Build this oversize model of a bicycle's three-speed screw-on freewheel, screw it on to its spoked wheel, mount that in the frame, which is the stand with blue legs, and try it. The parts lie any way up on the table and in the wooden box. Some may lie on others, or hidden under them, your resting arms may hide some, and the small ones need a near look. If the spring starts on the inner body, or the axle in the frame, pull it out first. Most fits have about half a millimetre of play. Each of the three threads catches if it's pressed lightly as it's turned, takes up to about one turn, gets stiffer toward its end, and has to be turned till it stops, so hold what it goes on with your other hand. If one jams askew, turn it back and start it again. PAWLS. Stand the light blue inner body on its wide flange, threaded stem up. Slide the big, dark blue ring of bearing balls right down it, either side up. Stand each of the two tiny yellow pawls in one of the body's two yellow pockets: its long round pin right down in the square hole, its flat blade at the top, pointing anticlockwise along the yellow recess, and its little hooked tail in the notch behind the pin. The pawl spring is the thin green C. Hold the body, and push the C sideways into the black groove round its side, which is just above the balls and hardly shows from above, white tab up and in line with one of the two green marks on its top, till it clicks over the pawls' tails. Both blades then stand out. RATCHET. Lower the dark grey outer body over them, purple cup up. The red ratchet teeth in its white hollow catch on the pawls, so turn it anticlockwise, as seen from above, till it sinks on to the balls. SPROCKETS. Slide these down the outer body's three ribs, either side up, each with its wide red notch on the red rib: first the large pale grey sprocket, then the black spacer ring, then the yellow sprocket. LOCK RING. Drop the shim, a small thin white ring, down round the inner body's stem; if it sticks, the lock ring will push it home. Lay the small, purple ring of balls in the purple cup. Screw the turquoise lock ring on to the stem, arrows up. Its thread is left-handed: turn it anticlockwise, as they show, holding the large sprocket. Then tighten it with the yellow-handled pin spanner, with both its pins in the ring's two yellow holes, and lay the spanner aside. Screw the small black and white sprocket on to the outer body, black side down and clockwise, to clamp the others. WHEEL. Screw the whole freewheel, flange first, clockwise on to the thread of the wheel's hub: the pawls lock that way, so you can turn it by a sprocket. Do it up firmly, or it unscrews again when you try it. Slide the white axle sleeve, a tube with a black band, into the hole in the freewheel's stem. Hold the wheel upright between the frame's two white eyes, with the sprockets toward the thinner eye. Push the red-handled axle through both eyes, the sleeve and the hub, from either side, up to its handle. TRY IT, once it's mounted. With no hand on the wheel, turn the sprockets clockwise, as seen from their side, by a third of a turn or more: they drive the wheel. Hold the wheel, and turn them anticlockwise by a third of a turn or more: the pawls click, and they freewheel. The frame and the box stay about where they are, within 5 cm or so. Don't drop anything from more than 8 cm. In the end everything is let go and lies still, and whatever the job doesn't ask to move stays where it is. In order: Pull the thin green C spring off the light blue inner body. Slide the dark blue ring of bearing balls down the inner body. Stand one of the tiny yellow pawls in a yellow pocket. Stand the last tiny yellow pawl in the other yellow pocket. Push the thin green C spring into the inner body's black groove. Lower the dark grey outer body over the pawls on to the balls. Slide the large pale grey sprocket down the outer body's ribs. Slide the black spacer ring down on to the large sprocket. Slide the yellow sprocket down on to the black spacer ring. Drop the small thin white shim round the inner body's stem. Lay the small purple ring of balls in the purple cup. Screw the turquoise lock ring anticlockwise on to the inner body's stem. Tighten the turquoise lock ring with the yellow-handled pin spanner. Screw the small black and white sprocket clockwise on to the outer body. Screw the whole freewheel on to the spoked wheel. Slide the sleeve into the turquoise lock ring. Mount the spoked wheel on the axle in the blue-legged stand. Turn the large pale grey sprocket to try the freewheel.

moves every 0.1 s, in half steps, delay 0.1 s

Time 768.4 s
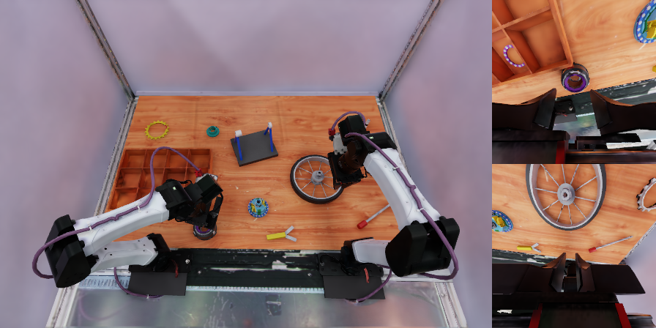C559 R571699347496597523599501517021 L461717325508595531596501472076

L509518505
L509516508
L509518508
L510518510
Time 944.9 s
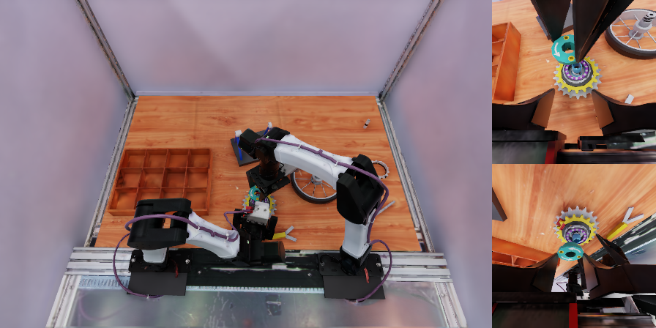C559 R508711346501600499554499416053 L505724333514534593598508483083

R513504480486504495490 L516464508519492483500
R513502480486504495490 L513464507519492485500
R513502480488502494490 L513464507517494487500
R513502480488502494490 L513462507517494487500
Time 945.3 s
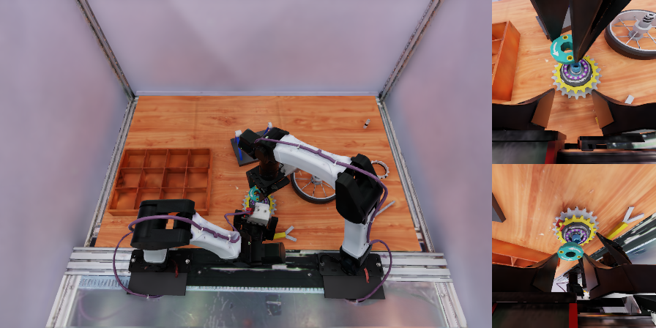C559 R507711346501600498554498416053 L506724333514533593598507483083

R513502480488502494490 L513462507517494487500
R511502484489502496490 L510464507516494488500
R510502487492502496490 L508468507514494489500
R507500492495502496490 L500478507511494491500
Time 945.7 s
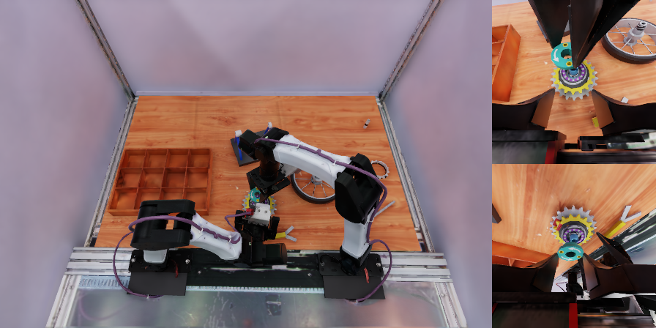C559 R508712345502600495553495415053 L507722333514529595599504484083

R502498496 L496486505508496497500
L497494502
R497498502
R495496504
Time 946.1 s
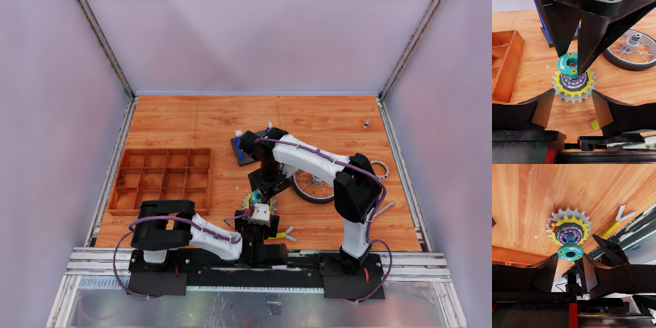C559 R509712344504600492552492415053 L507720334513524596599502486083

R494496505
R495496504
R497496502
hold
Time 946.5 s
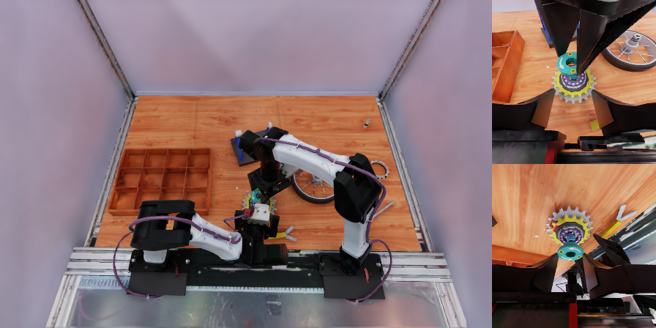C559 R509712344503600493552492415053 L507719334513524596599502487083

hold
L499506496
L500510490497504502500
L500512490
L498518491
L496524495
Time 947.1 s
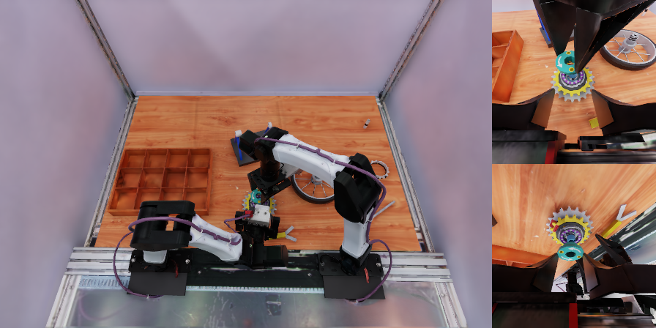C559 R509712344503600493552492415053 L508719333514524596599501485083

L496526498
L494530499
L496530498
L494528499
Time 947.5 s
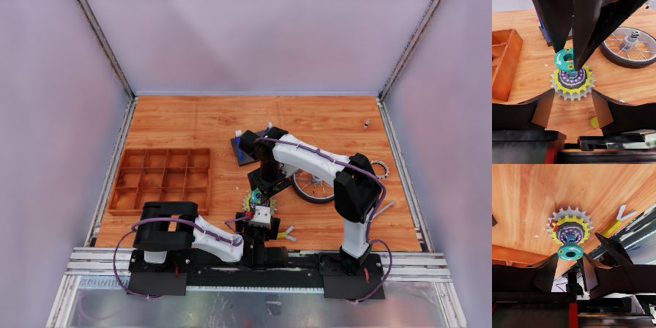C559 R509712344503600493552492415053 L508721333514524596599502485083

L494532499
L492534499
L492532499
L492526499
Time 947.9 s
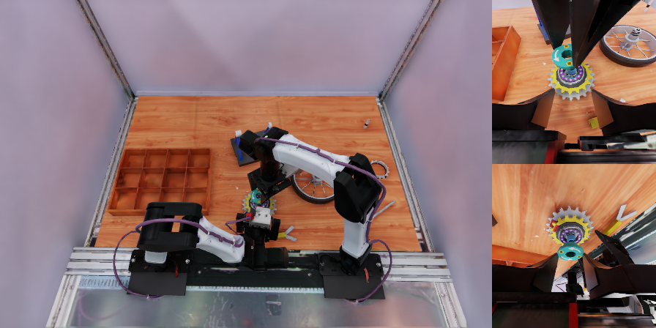C559 R509712344503600493552492415053 L508723333514524596599502485083

L492520499
L492518499
L492518499
L492518499
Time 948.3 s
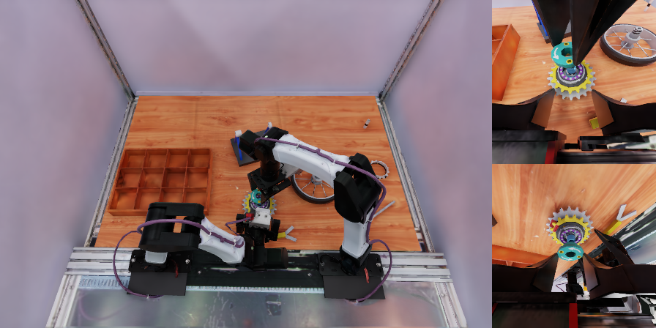C559 R509712344503600493552492415053 L508724333514524596599502485083

L492516499
L497510500
L499506498
L502504499
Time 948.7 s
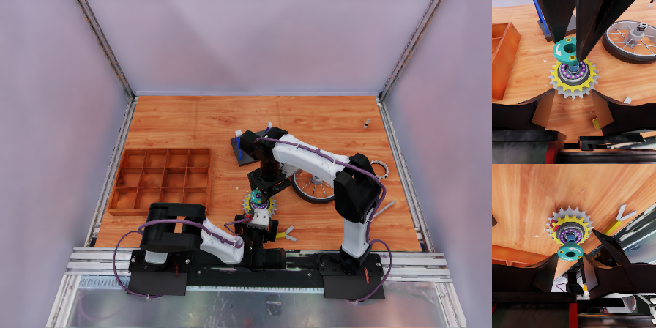C559 R509712344503600493552492415053 L507726333514525596599503485083

hold
L500502500500500500460
L500502500501500502460
L498500501501500502460
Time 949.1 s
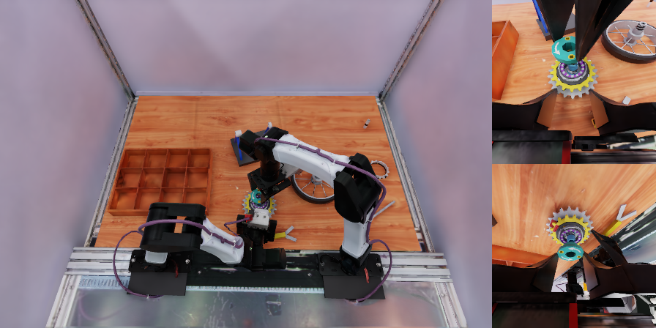C559 R509712344503600493552492415053 L507726333514525596599502485070

L498500501501500502460
L498500501501500502460
L498500501500500500460
hold
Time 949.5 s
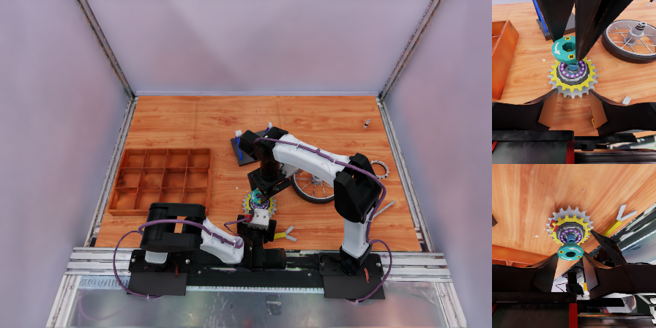C559 R509712344503600493552492415053 L507726333514525596599502485069

hold
hold
hold
R502502503
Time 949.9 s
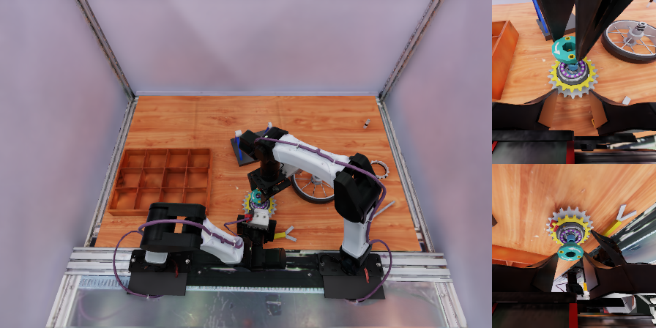C559 R509712344503600493552492415053 L507726333514525596599502485069

R505502504
R508504504501500502490
R510506503
R510510503
R510516500
R509518498
R508516497
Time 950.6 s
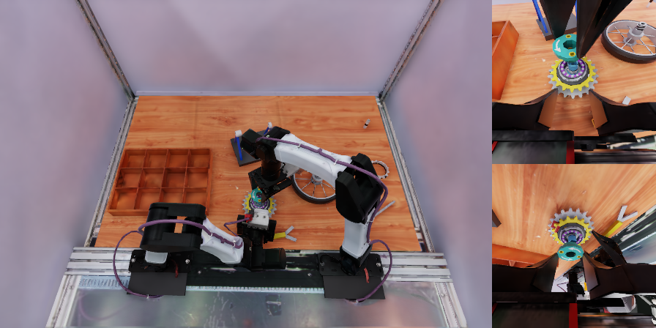C559 R509712345502600494551494415053 L507726333514525596599502485069

R508512497
R508512497
R509512495
R509512495
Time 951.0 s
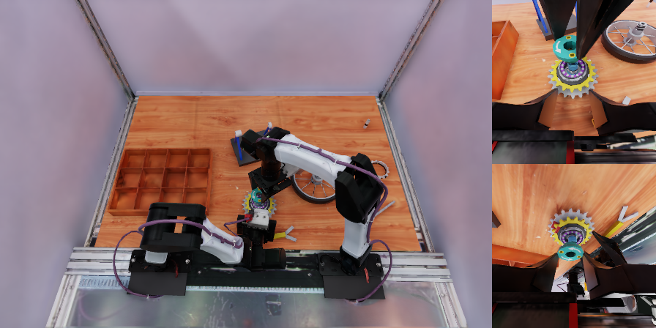C559 R509712345502600494551494414053 L507726333514525596599502485069

R508510497
R503504498
hold
hold
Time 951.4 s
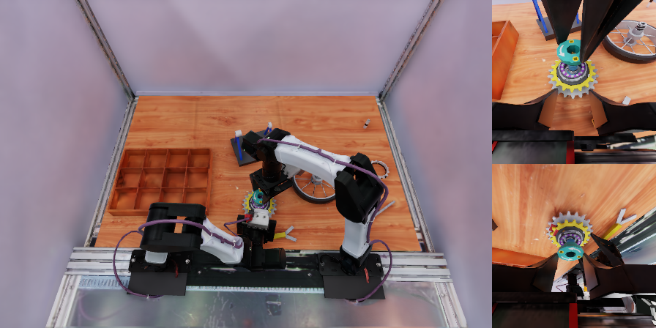C559 R510713344503600493552493415053 L507726333514525596599502485069

hold
hold
hold
hold
R498500497
R495502496
R496502498
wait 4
R496502498
R495504496
R496504498
R496504498
R496504498
R496504498
R496504495
R498504497
R498504497
R498504497
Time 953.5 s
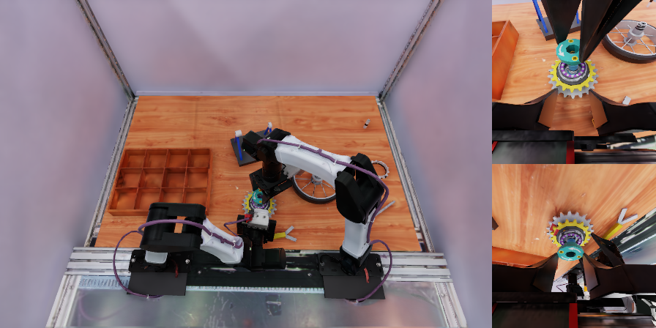C559 R510713345502600494552493415053 L507726333514525596599502485069

R498504497
R499504498
hold
hold
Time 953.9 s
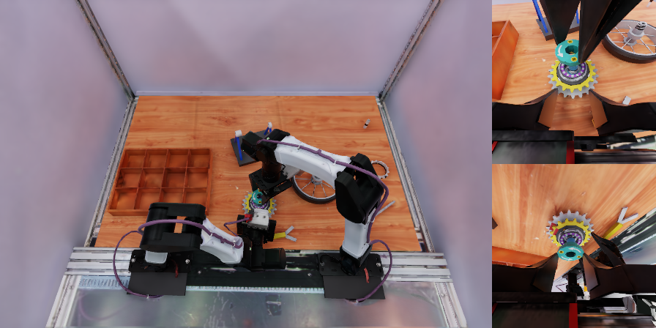C559 R510713344502600494552493415053 L507726333514525596599502485069

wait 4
R500504500
R500506500
R500506500
R500506500499498498490
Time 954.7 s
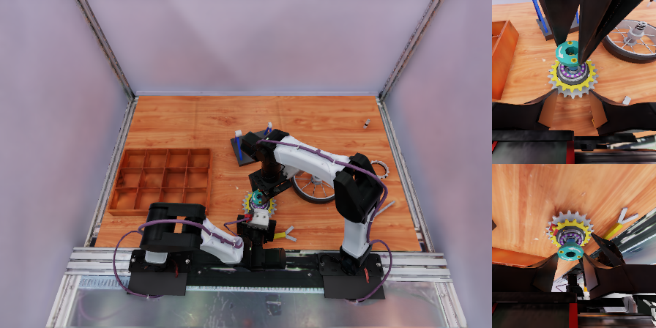C559 R510714344503600493552493415053 L507726333514525596599502485069

R502510499
R502512499
R500514500
R500516500
